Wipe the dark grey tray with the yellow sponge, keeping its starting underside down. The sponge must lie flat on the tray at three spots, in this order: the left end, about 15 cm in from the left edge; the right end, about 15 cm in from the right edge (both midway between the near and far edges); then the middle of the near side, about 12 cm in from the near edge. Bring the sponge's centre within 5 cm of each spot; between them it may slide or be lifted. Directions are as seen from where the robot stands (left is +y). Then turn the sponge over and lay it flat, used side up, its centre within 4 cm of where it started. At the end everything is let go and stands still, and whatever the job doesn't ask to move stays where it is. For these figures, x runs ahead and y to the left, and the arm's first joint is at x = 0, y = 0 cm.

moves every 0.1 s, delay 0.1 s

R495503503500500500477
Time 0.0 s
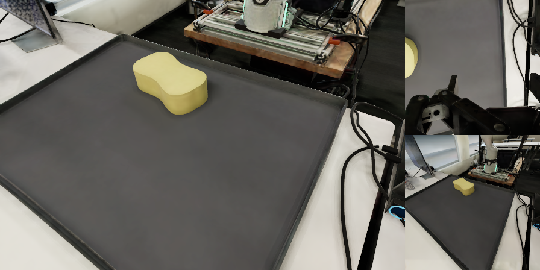C546 R532525373511598486575482437088e559443497

R489506507500500499477
R477512514499501499480
R465517520498501498490
R453525528497501498500
R446530534496501498500
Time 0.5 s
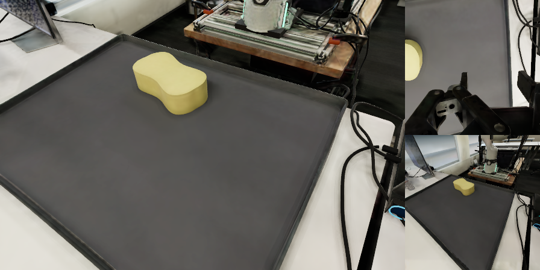C546 R522531378513598486574481435065e558443497

R443534538496502498500
R443535539496502498500
R444537539496502498500
R445539537496501498500
R444543536496501498500
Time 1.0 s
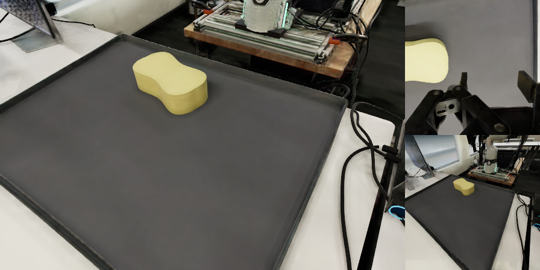C546 R503544391516597483570477433065e555443497

R443547535496501498500
R442551534497501497500
R442553533497501497500
R441555532497501497500
R440557532497501497500
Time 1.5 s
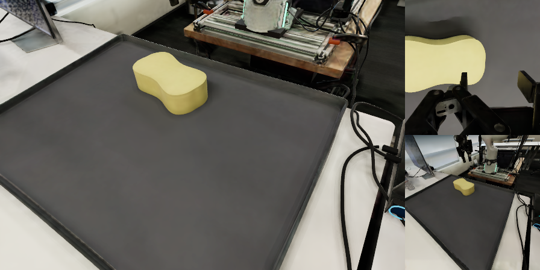C546 R483561405519596479568472432065e547442490

R439560532497502497500
R437562531498502497500
R440557527
R444552523499500499500
R455541515
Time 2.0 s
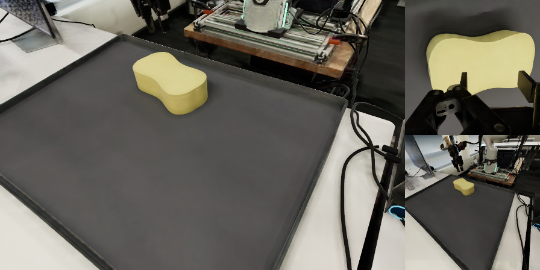C546 R465582418523594476564466431065e532443476

R464530510500499500500
R474518504
R482508500
R488501498
R491498497
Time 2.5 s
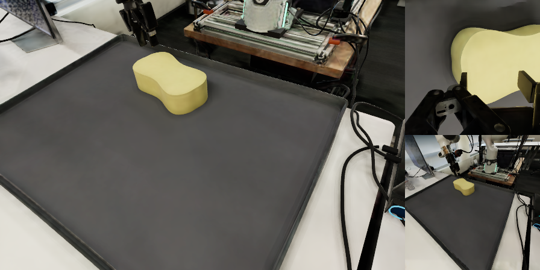C546 R457590421524594477564467431065e523446466

R492497498
R493498498
R494499499
R496500500
R498501501
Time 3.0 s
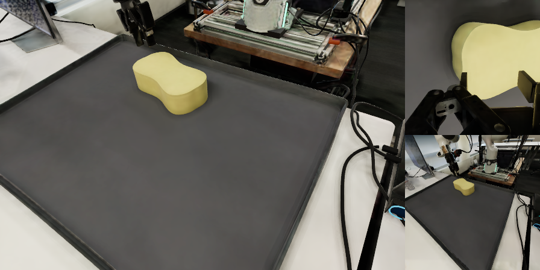C546 R455590420523594476564467431065e523447466

hold
hold
hold
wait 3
R501509502
R500520504499501499500
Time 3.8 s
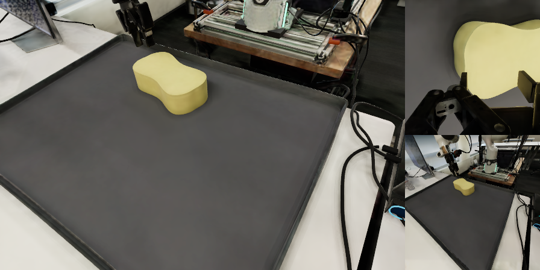C546 R455590420523594476564466431065e521447464

R500528504
R499533504
R500533500
R500531495
R502527491502500503500
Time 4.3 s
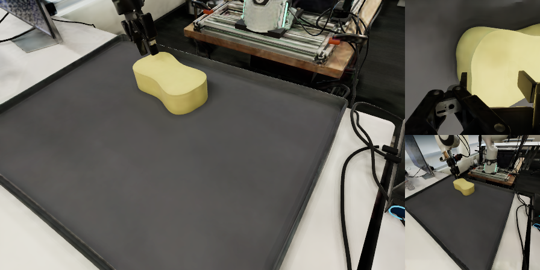C546 R457599421526593474563463431065e517450460

R503524490502500503500
R504520487502500503500
R505516485501499503500
R510511476501499503500
R515508467
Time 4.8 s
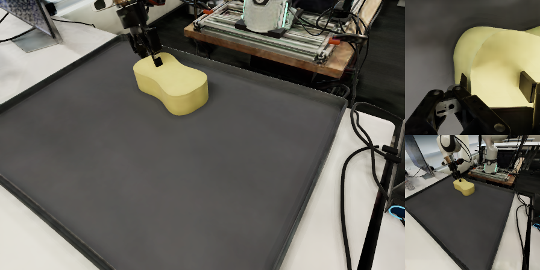C546 R459605417525593474563464431066e515453454

R524507454501498502500
R532507443502498501500
R538508435502498501500
R538509435503498501500
R534508440503499502500
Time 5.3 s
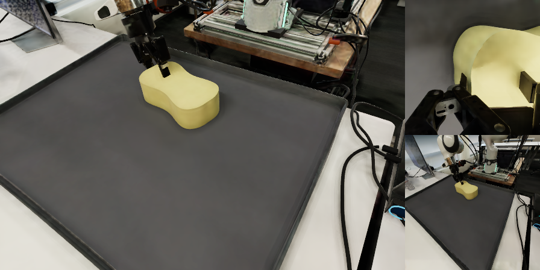C546 R469605397526593474567463436066e518454450

R533509443503500501500
R531508444503500502500
R531509444503500502500
R531509443503500502500
R531509442503500502500
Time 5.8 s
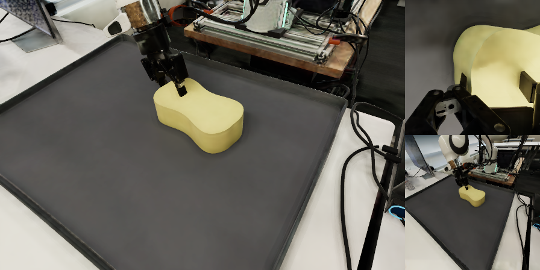C546 R480605377527593475569463438066e521456443

R531509442503500502500
R530509441503500502500
R530509442503500503500
R529509442503499503500
R526509448503499503500
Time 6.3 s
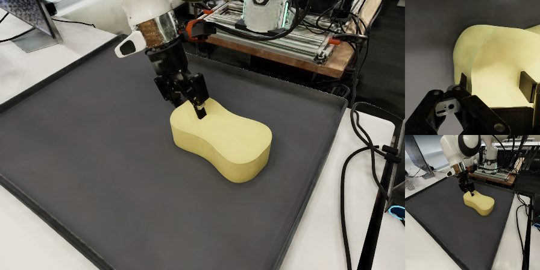C546 R492605356529593476571463440066e524460436

R523509453502500503500
R517509464502501503500
R513509473502501503500
R505498485502501503500
R500487493502501502500
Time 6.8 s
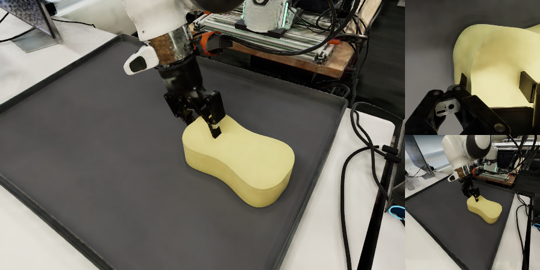C546 R496605347528593477572463441066e526462432

R498473498502502502500
R497459502502502502500
R501453503502502501500
R505452503
R517466498505501505500
